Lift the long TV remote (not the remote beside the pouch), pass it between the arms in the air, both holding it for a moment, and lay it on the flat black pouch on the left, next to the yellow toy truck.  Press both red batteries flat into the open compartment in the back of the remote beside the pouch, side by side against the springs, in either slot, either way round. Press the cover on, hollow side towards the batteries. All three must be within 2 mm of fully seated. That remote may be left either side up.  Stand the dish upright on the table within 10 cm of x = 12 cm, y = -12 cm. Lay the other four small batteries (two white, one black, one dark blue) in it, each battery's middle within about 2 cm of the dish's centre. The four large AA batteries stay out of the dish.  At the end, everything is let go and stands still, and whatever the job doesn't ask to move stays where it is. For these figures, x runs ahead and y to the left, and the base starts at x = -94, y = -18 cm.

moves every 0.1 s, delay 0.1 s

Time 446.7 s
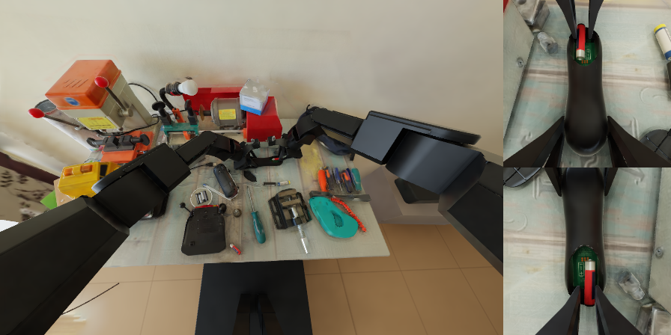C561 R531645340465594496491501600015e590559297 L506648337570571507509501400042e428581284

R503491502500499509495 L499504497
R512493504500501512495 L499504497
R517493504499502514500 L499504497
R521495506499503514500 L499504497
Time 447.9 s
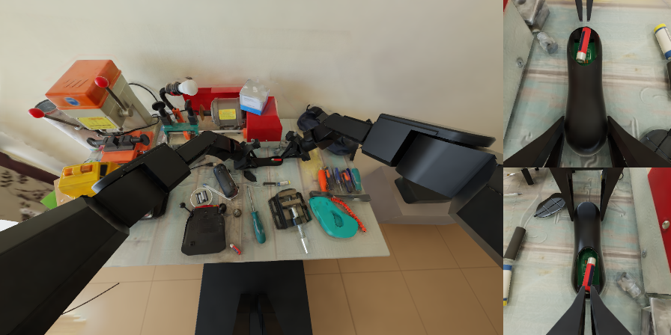C561 R533641340429570493490501600005e594558295 L506648337570571507509501400042e428581284

R504501501 L499503498
R504501500 L499504498
R503500500 L499503498
R502500500 L499503498
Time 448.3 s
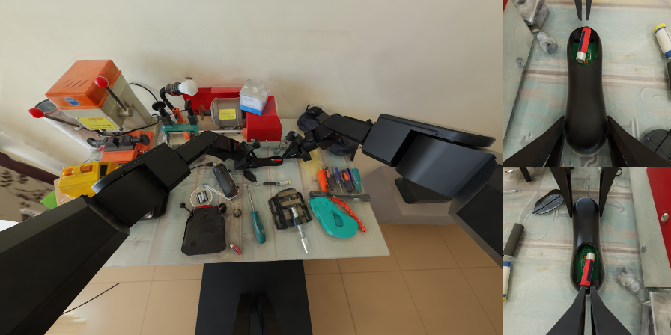C561 R534642340429570493491501600005e594558295 L506648337570571507509501400042e428581284

L499504498
R502500500 L499503498
R502500500 L499503498
L499504498
L499503497
L499503498
L499503498
R501500498 L499503498
R501501496 L499503498
R496502495 L499503498
R494504496 L499503498
R493504498 L499503498
R491502499 L499503498
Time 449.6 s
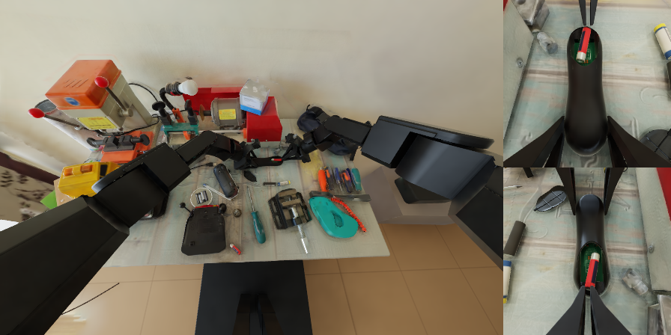C561 R533643339430571492490501600005e594559295 L506648337570571507509501400042e428581284

R492501501 L499503498
R490500502 L499503498
R490500503 L499503498
R492500505 L499503498
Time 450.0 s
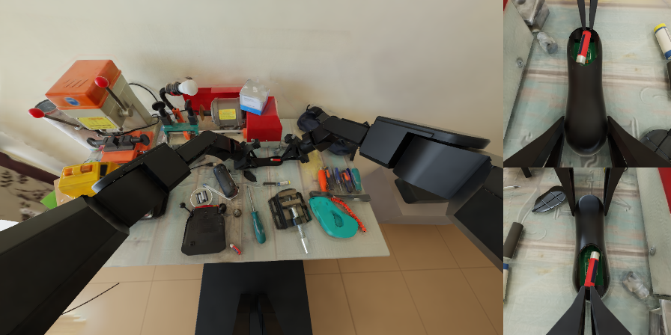C561 R532644339430571492490501600005e593559295 L506648337570571507509501400042e428581284

R494500506 L499503498
R493500505 L499503498
R492501503 L499503498
R491502502 L499503498
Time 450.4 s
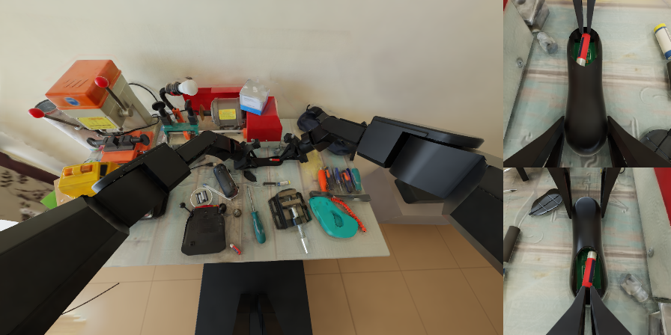C561 R531644339429570493492502600005e591560296 L506648337570571507509501400042e428581284

R490502502 L499504498
R490503502 L499503498
R491502502 L499503498
R491501501 L499503498
